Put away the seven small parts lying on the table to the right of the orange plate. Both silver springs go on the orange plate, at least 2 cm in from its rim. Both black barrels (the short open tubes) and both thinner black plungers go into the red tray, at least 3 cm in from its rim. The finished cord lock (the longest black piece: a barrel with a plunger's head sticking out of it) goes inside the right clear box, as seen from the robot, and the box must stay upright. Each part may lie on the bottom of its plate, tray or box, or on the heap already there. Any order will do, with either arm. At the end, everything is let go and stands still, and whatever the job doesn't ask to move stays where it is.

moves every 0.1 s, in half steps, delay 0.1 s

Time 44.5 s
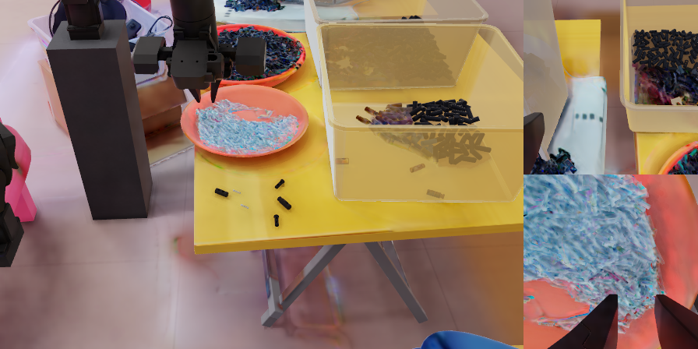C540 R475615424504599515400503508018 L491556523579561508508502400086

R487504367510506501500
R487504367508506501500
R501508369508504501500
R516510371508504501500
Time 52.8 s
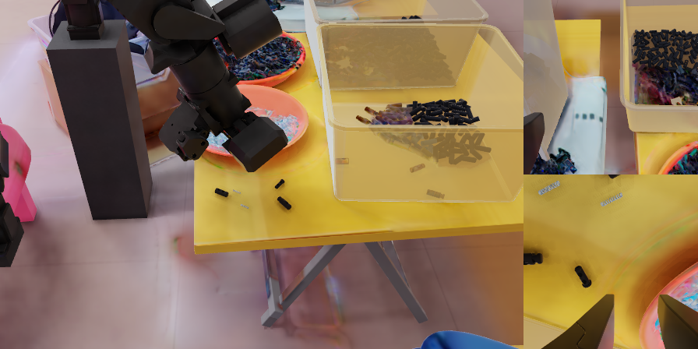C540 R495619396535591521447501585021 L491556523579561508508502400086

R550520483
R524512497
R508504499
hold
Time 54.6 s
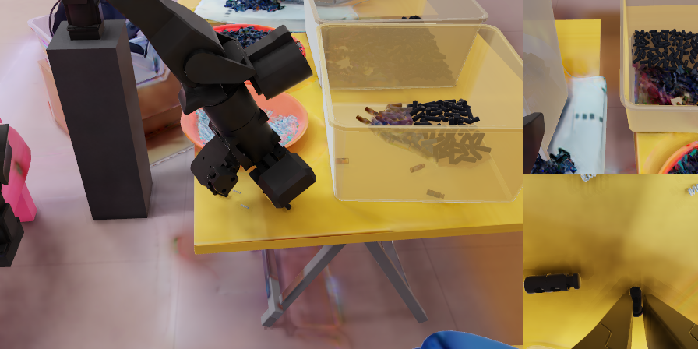C540 R503629393538590522451500587005 L491556523579561508508502400086

R498494498
R498486498
R500472500
R500462500
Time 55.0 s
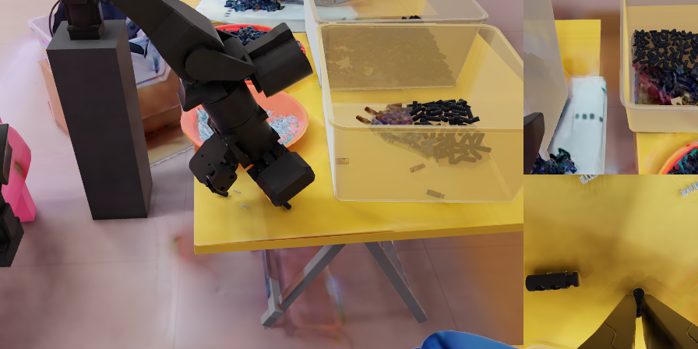C540 R503626393537590521451499587003 L491556523579561508508502400086

R500468500500500500506
R500478500
R500488502
R500494502
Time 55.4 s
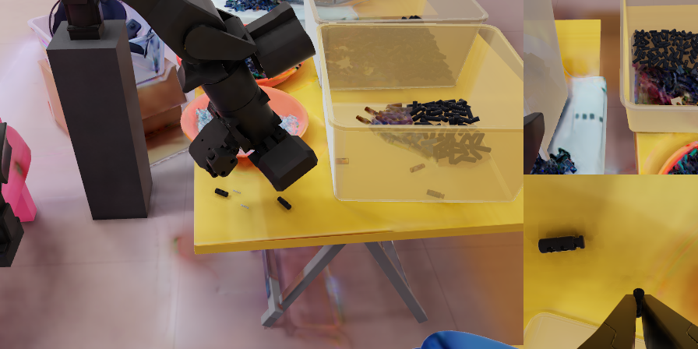C540 R503622393537590521451499587003 L491556523579561508508502400086

hold
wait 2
R484488516498498500500
R468478536
R455472570494488501500
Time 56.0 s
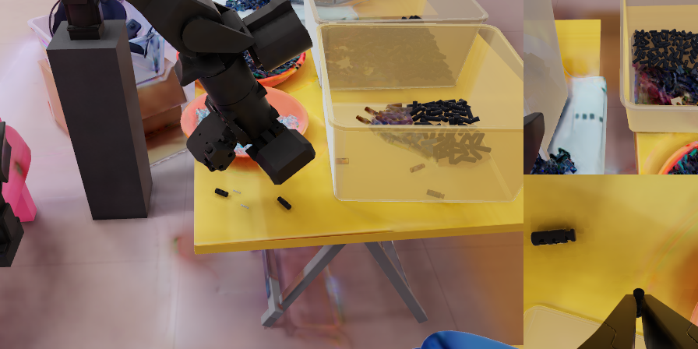C540 R501620396537591521450500587003 L491556523579561508508502400086

R448472594490478503500
R452480611488470504500
R458488614488466504500
R463496618487462506500
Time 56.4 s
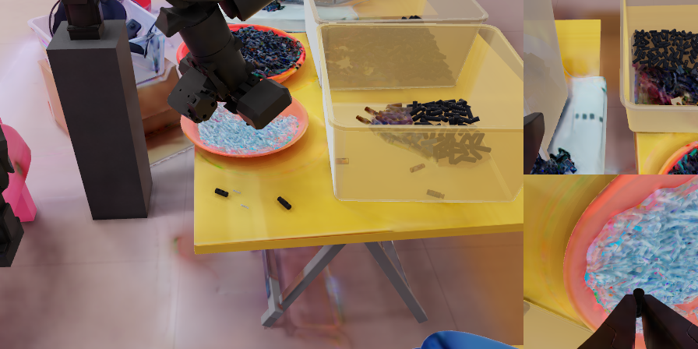C540 R492615415532593521437504578003 L491556523579561508508502400086

R463498618487460506500
R465498618487460506500
R465498618487458506500
R465496618489458506500
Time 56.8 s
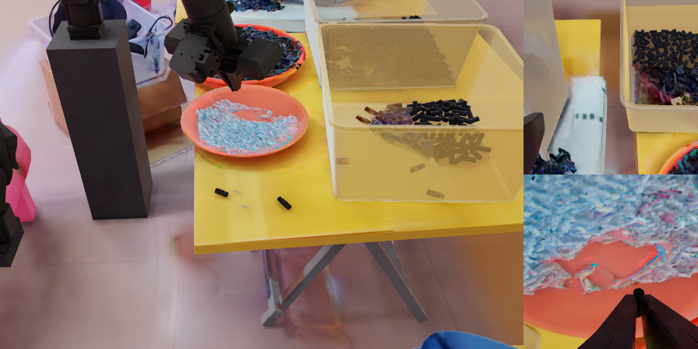C540 R485615441521596519416507554003 L491556523579561508508502400086

R465498618491460505500
R465502618493462505500
R467504617495466505500
R468516609497474504500
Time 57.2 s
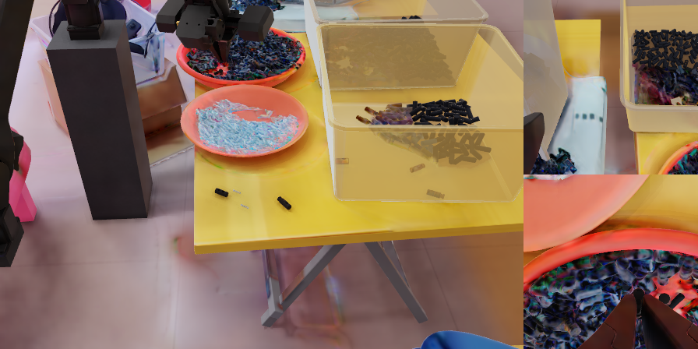C540 R478615465512597519404507529003 L491556523579561508508502400086

R470530597498480502500
R476536566498490502500
R485534540
R494518517500500500518
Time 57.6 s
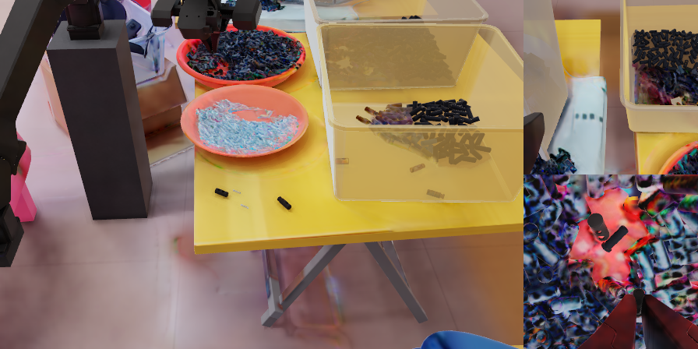C540 R473622480509598518402505520003 L491556523579561508508502400086

R499506506500500500518
R500502500500500500512
hold
hold
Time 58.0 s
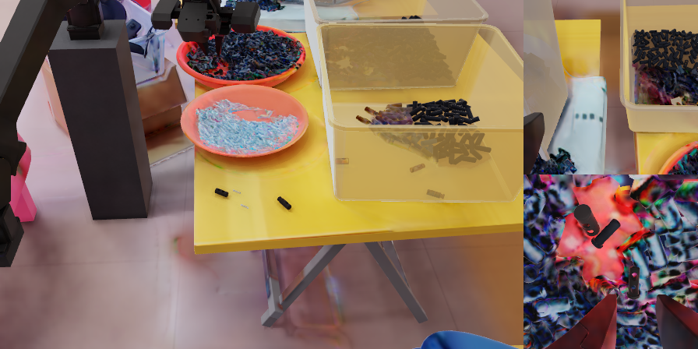C540 R473623480509598518402505520019 L491556523579561508508502400086

hold
hold
R507478479
R512460454500504500500
R521462413500512500500
